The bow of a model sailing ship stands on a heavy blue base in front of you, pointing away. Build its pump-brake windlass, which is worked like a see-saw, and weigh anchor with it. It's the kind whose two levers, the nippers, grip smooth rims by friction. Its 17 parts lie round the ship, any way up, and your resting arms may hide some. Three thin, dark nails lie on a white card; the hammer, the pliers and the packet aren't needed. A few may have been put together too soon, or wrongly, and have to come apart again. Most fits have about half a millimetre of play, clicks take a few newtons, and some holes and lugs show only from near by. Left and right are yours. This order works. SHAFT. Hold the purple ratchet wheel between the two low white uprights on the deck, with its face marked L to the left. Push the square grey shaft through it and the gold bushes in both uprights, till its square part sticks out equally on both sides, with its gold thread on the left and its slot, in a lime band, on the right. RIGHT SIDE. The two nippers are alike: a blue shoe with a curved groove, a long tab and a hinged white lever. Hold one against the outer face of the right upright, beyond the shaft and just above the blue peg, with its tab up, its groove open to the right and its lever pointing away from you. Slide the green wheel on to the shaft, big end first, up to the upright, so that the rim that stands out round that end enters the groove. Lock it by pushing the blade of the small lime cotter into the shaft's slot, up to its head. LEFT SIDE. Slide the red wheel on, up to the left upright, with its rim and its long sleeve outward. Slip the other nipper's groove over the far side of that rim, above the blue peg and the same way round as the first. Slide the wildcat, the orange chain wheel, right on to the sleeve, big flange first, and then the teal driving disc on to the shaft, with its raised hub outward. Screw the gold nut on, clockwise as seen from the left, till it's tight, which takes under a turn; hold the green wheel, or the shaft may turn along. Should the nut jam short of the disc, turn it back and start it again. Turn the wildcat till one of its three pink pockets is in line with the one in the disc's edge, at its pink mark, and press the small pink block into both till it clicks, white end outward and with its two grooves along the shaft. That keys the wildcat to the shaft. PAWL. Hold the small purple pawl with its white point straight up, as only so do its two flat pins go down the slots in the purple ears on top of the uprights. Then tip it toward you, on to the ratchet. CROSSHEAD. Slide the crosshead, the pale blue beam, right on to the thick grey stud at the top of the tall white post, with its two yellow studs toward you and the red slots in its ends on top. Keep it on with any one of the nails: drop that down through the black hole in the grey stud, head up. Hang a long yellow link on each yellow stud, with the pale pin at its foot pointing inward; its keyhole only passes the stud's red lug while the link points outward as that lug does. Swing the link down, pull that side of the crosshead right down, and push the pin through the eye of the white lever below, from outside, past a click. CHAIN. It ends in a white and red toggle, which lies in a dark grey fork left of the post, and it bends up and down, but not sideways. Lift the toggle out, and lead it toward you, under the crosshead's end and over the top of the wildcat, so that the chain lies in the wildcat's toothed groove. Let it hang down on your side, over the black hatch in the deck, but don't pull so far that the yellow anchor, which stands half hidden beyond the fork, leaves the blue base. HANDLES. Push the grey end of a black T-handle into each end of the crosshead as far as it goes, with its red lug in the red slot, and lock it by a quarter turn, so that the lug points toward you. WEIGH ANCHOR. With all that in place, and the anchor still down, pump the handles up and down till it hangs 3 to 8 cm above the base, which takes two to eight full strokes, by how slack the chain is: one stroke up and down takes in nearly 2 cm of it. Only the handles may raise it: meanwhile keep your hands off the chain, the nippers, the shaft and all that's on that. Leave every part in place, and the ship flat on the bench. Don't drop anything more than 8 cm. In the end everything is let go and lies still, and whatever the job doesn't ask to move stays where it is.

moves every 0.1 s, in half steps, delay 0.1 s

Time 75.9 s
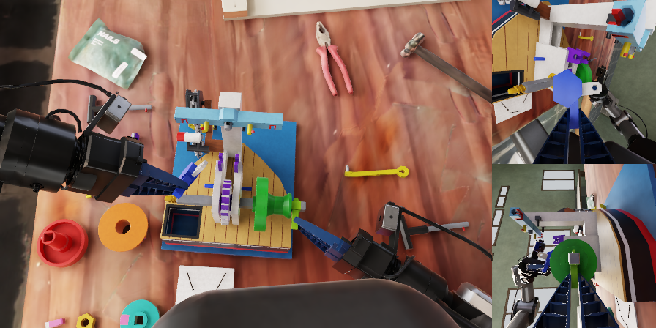C569 R518660286418502557502600499009e611622203 L478638293581558499557421523011e383590243

L585464495444454479490
L586476501445456481490
L584484502447458480490
L573494519453460483490
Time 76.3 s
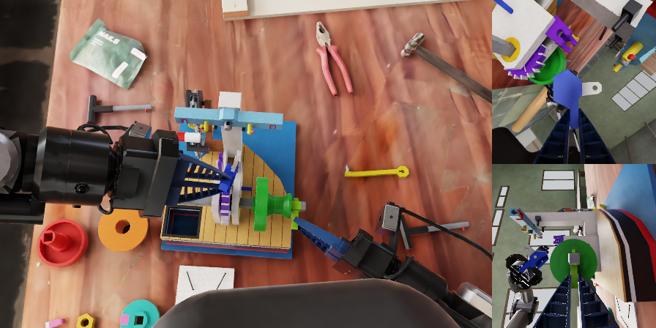C569 R518660286418502557502600499009e611622203 L495631293589545507528434570011e384588245

L554506535455464491490
L514524545476480497490
L478542549494494501490
L474552533
